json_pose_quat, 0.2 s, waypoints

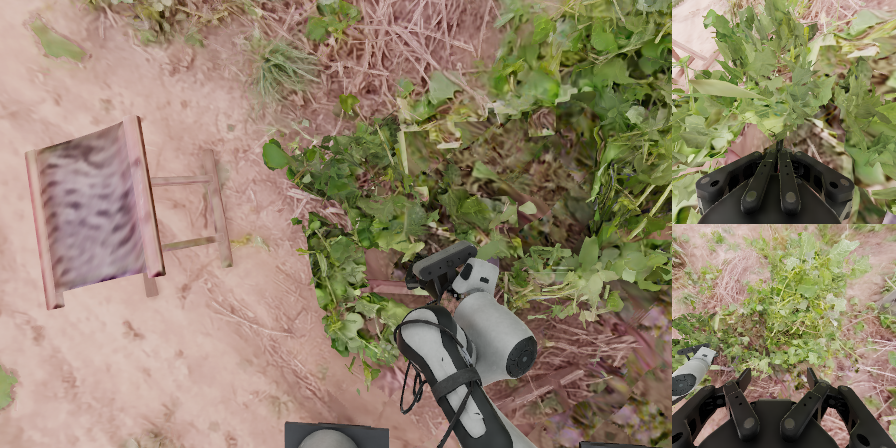R 348 -357 520, 47 -3 -88, 1 -100 4, 90. L 437 113 54, 40 44 -81, 41 -87 -28, 0. Camera 506 139 1033, 0 16 -99, 0 -99 -16
{"right": {"position": [0.348, -0.357, 0.520], "rotation": [0.017, 0.970, 0.011, 0.243], "gripper": 0.090}, "left": {"position": [0.437, 0.113, 0.054], "rotation": [0.191, -0.936, -0.167, -0.245], "gripper": 0.000}}

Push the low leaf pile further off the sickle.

{"left": {"position": [0.442, 0.110, 0.054], "rotation": [0.180, -0.945, -0.137, -0.238]}}
